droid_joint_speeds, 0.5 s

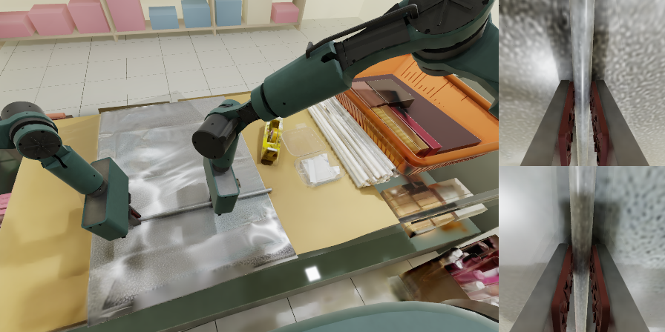R joints 21 106 126 65 140 -39 -37, 521 -43 17, 0 16 -99, -100 -2 0, 9. L joints -21 73 24 -84 72 -62 28, 517 149 18, 0 -18 -98, 100 2 -1, 8. Base. Head -16 52. Camera 206 -17 558, 59 -21 -78, -27 -96 6

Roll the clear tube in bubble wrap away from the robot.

[-0.09, -0.01, 0.05, -0.19, -0.03, -0.12, -0.08, 1.00, 0.03, 0.04, 0.00, 0.18, -0.06, -0.03, 0.14, 1.00, 0.000, 0.000, 0.000, 0.00, 0.00]
